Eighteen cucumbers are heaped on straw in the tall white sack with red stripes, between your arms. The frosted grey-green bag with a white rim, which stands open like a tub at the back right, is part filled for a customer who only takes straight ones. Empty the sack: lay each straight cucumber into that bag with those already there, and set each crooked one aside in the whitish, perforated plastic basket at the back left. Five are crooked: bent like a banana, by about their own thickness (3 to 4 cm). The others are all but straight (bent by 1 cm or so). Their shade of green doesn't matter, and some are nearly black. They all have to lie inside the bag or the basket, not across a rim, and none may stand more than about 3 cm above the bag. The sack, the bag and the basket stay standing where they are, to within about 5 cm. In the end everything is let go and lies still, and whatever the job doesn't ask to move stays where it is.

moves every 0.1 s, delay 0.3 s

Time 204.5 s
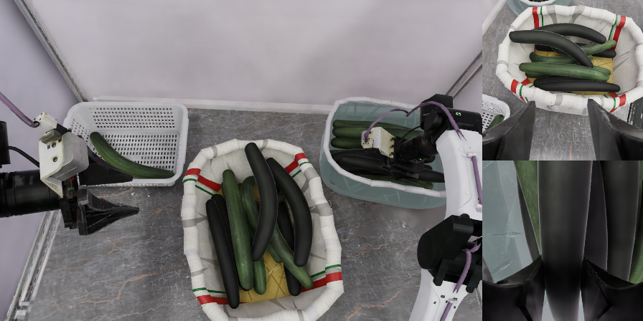C561 R603699349472595512521494598032 L461619302591531529531499405053

R494504499501498503514
R494502499500498503514
R494502499500497502513
R495499497499498502500
R495499495499498502500
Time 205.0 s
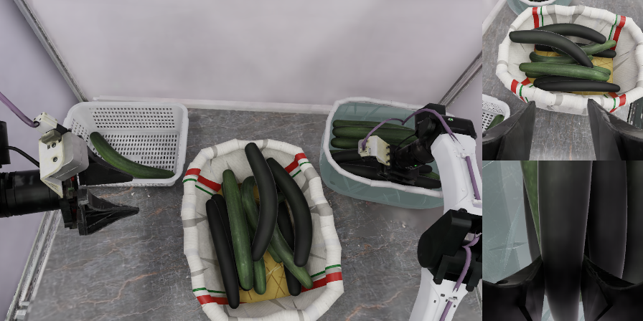C561 R603704349471595511520495598043 L461619302591531529531499405053

R495499495499498502500
R495499495499498502500
R495496495499498502500
R495494495499498502500
R495485495
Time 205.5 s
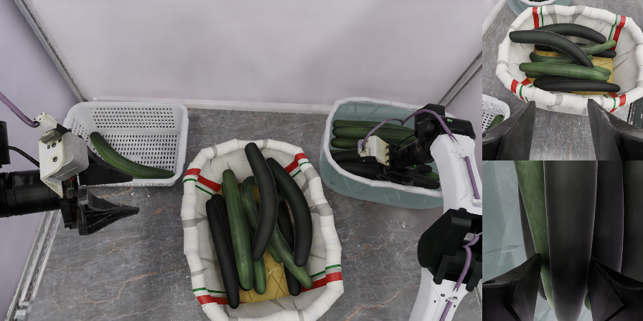C561 R603704349471595511520495598045 L461619302591531529531499405053

R495475495
R493463500503503501500
R492458502506510500500
R491458505509517499500
R490451509512522499500
R488444517517524499500
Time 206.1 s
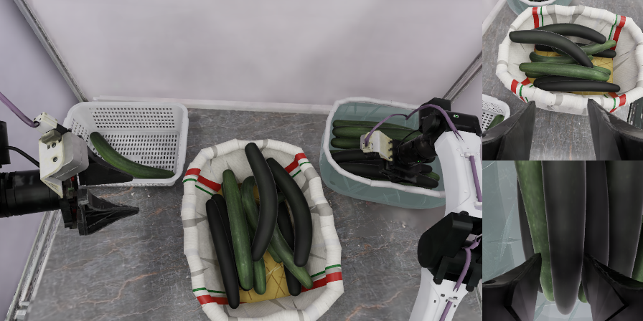C561 R603697351470594515520491598045 L461619302591531529531499405053

R488444523520525498500
R490451525520526499500
R492455526519527499500
R494457529520528500500
R495456529521529501500
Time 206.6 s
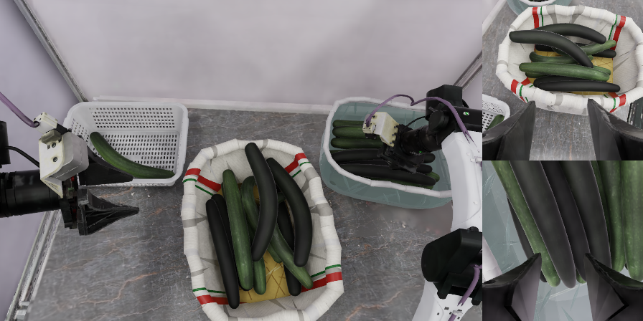C561 R597679355476589538542474587045 L461619302591531529531499405053

R496458528522529502500
R497456527523529502500
R499458526523528502500
R499461525522527503500
R502469519517521502500
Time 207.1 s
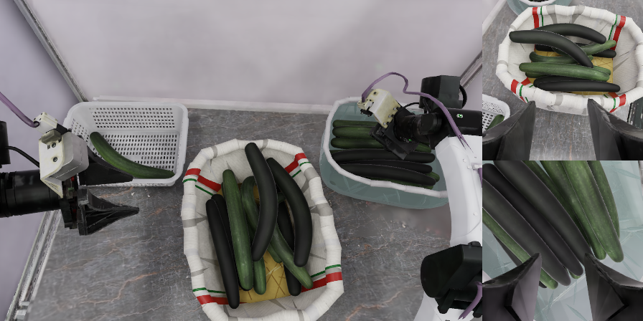C561 R594671362486581557561462569045 L461619302591531529531499405053

R504475514513516501500
R505479510510512500500
R505481507508509500500
R504482506508508499500
R503483505507507499500
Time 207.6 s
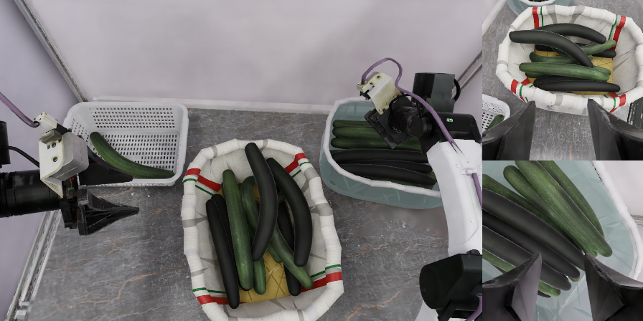C561 R593666367495573568572456553045 L461619302591531529531499405053

R502484504507506499500
R501487503505504499500
R501492502503502500500
R501498501
R501502501
